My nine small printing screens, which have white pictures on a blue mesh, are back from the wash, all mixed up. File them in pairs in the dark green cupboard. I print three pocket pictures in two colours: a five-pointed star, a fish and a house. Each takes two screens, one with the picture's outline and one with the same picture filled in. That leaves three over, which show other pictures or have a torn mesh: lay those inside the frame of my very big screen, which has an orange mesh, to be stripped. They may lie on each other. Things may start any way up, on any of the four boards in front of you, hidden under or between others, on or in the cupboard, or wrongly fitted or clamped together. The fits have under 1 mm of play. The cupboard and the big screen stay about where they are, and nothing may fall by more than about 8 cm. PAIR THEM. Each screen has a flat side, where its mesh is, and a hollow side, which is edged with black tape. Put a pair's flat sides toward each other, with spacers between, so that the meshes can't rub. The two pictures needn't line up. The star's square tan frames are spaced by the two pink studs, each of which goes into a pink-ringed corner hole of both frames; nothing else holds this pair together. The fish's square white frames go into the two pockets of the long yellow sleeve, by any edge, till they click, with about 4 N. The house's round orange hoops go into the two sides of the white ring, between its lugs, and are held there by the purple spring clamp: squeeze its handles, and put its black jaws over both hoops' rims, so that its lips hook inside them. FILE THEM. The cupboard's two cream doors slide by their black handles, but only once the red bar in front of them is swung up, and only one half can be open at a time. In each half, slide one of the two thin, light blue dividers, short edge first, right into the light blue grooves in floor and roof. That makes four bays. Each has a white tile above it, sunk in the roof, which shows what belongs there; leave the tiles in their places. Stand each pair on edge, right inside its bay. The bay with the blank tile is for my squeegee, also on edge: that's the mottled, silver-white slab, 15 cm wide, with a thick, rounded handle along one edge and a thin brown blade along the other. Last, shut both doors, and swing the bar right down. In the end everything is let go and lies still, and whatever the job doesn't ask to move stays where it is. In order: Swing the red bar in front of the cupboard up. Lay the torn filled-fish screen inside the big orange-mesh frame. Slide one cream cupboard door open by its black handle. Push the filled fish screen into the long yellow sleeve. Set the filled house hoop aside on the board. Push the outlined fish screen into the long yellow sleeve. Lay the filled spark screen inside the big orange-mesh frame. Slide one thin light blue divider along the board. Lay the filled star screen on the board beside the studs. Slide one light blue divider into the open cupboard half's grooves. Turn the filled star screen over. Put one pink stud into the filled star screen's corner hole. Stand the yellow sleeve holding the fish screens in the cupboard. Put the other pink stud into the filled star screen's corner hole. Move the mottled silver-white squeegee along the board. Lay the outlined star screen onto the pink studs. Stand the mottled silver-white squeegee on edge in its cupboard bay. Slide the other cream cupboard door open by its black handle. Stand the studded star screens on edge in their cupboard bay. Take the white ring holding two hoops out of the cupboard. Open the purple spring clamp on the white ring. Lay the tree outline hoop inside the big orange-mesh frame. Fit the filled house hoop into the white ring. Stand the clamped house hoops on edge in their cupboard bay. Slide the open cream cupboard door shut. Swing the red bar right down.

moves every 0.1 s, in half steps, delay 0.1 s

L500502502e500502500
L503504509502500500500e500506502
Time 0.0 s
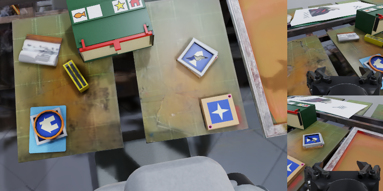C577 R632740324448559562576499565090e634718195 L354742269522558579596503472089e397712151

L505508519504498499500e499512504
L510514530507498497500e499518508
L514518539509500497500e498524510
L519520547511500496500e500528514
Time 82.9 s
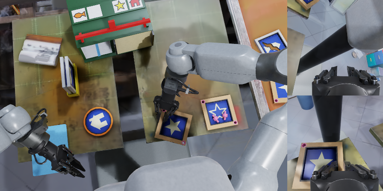C577 R517786292488582445403503524018e599671307 L452759242565560453510432427028e385642234

L499500508
L497500508
L499500506
L499500506
L499500504
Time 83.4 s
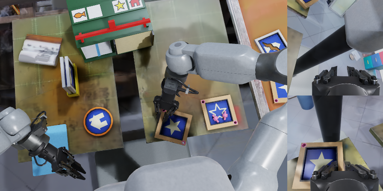C577 R517786292488582444403503524018e599671307 L452760241566558453510431428028e382646233

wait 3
L514504476484490485500
L530508448468480471500
L526516437461470468500
L517518446462466470500e451600464
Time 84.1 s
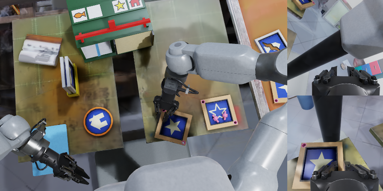C577 R517786292489582444403503524018e599671307 L456760236578543454507421439028e378654232

L511520453462464472500e453602448
L511520457464462472500
L499522467467458475500
L490524476469456477500
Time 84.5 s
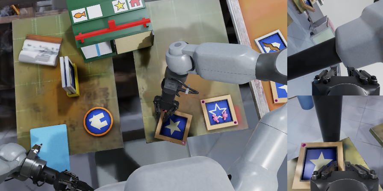C577 R517786292489582444403503524018e599671307 L459763228596511473500407464028e370675221

L483526481471454479500
L482526483471454479500
L476528488474452482500e502556423
L470526499478448486500e517552375
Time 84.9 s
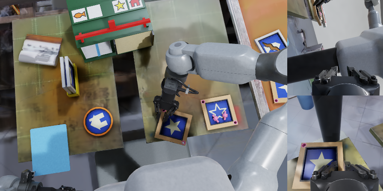C577 R517786292489582444403503524018e599671307 L456767226599493508494402482028e369689202

L463528504479448489500
L462526512483444489500e548546337
L455528513483446491500e560538333
L447526516483440491500e567526359
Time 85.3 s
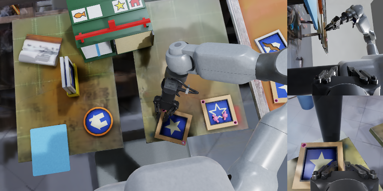C577 R517786292489582444403503524018e599671307 L449772229591489541491401491028e373697183

L446526522486444496500
L445526528490444500500
L442524532493444505500e573510406
L440524533493444505500e584512402
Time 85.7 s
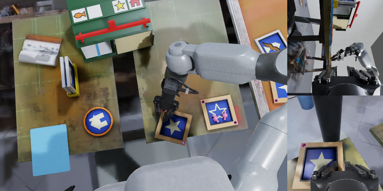C577 R517786292489582444403503524018e599671307 L436779236561494579493400497028e388700158

L435518540495444505500
L439518539495446507500
L450514533495452505500
L457510530497458504500e572518451
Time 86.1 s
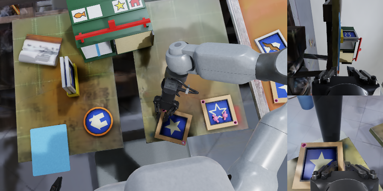C577 R517786292489582444403503524018e599671307 L424783243530499595499400500028e401703145

L468508525499468504500e563520461
L475502520499476504500
L486500514500486502500
L495498507502492500500
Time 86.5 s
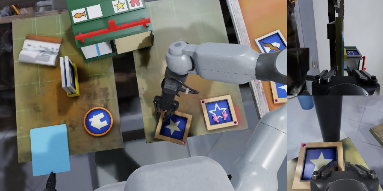C577 R517786292489582444403503524018e599671307 L417786248508502600502400502028e411705138

L499498504
hold
hold
hold
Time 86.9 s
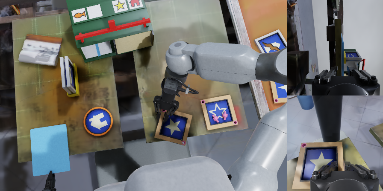C577 R517786292489582444403503524018e599671307 L416785248506501600502400501028e413706137

hold
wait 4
R500502500500500500514 L502500514
R500502500500500500513 L504500527
R500502500500500500510 L505496531
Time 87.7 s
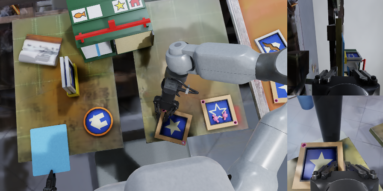C577 R517786292488582445403502524022e599671307 L417786250506502600502400502028e413707138

L503496519
L502498514
L502500514
L503498517
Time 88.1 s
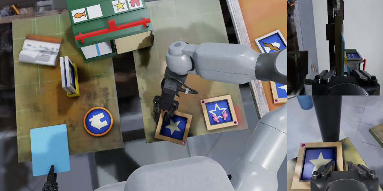C577 R517786292488582445403502524028e599671307 L417785254506502600502400501028e412709138

L502498514
L502498514
L502498512500502500500
L502498512
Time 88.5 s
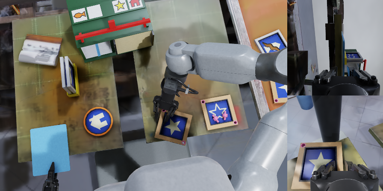C577 R517786292488582445403502524028e599671307 L418785257506502600502400502028e412710139

L500498510
L501498506
hold
hold
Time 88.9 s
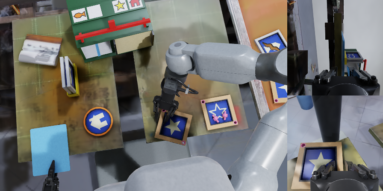C577 R517786292488582445403502524028e599671307 L418785258506502600501400502028e412710139

hold
L500500500500500500473
L500500500500500500473
L500500500500500500483
hold
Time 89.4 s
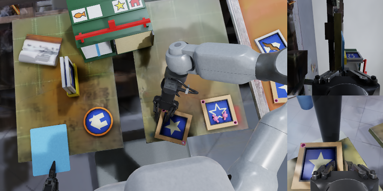C577 R517786292488582445403502524028e599671307 L418785258506501600501400501004e411710139

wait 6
R504480503500500500509 L500482500
R505458509500500500509 L500462500
R498454512503502507506 L501456504497504506497
R494464511506502511500 L503464507494508511497
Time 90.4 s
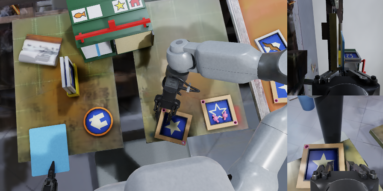C577 R518782292489582444403503524036e601670306 L418781258507503600502400503004e411705139

R495478503507504517500 L504458513489514521497
R493484503510506524500 L506450515486516526497
R494484499517508533500 L509432520483522534497
R494484499520510542500 L511424522478526539497
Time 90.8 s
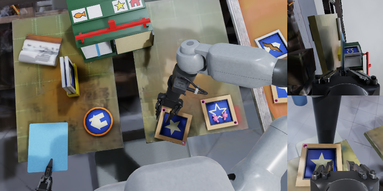C577 R517779294477584451404488526036e611670298 L419774260515515598519402512004e407690140

R497482491521516550500 L513420530480528539497
R499482492522522552500 L517424533484528538497
R499480482520526552500 L519428535486528538497
R497480479519528549500 L518430537486530538497
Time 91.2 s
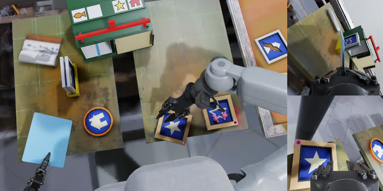C577 R516777293441576472419449529036e635683272 L421760266527538588551417520004e408667142

R500480474517532547500 L522432544488532539497
R503480470517538545500 L523436548490532539497
R506482462516542539500 L528438553490534537497
R508484459513544534500 L530440557492536535497
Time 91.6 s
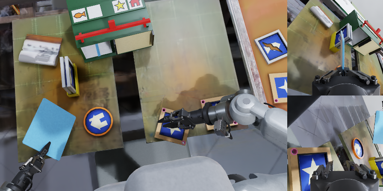C577 R516774289420559496443425533036e646694241 L425750273532553578573433515004e409661144

R508486461514546528500e479510309 L534444568496538538497
R512492461513546522500e463492324 L535448574500538538497e416500572
R515496454511544518500 L545454586504542537497e399506600
R520498461512544514500 L548464595507542535497
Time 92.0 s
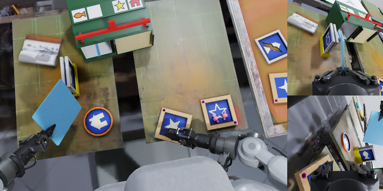C577 R518773281414543527467412535036e642697204 L432740287536565567589455495004e395664156

R524502463513546510500 L554474606517538531497
R530506466515546508500 L559486612526534530497
R540516464519548509500 L565512601531522523497e434582623
R550530465523548506500 L568528594538512516497e457578605
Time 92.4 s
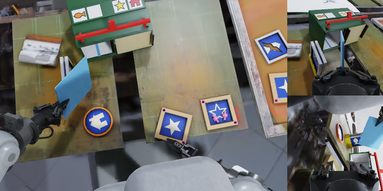C577 R523773274424531557483406529036e628693177 L443738308536565567593481468004e374679181

R557542470525544506500 L566556559537500510497
R564546480529540507500 L561564538538490506497
R560548491527532508500 L553574508528482502497
R551544500523524510500e432578467 L547572495525476498497
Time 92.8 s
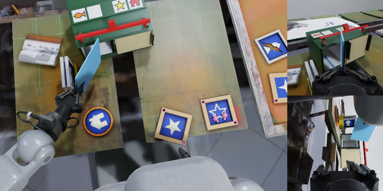C577 R535780268443514581494401513036e612699162 L453747323527545585595500470004e369695198

R536528506517514505500e447560478 L537570483523472495497
R525520508510510502500 L534574475519470495497
R515506508506506503500 L528572474517468497497
R507500507 L524570475513468494497
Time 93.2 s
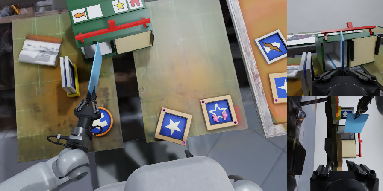C577 R541786268450504586498400504036e604709158 L459759322506527596600504492004e373719208

R503496507 L528558492507468497497
R503496507 L531548509500470498497
R503496507 L531530519500474498497
R503496505e487502494 L526526518500476500497
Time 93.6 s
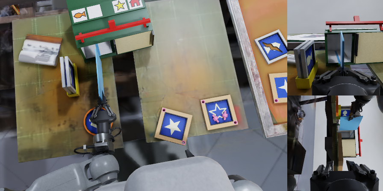C577 R541786268450504587499400503036e603710158 L464769323482522596598501518004e390748215

R502496502e487502494 L518518515500482500497
R502498502 L512516512498488500497e566556478
L503508507500494502497e543536468
L496508499
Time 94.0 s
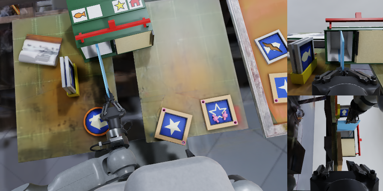C577 R542786268450503587499400503036e602710158 L468771325474522594596502526004e401759217

L496502501
hold
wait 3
R494500515
R488498526
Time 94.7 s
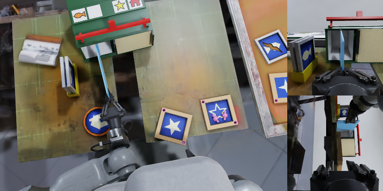C577 R541786269450503587499400503036e601710158 L467772325473522594596502527004e403760215

R486496528
R492498515
R492500511
R492502513
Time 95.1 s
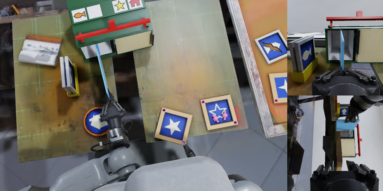C577 R540785273450503587499400502036e601713158 L467772325473522594596502527004e403760215

R492500515
R492500513
R492500511
R493500509
